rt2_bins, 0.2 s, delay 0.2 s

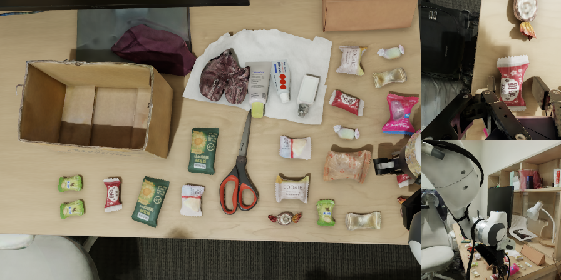R 529 -107 11, 2 1 -100, 1 100 1, 49. Camera 469 132 868, 19 12 -97, -14 -98 -15

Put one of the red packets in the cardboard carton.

0 125 125 130 125 132 129 174
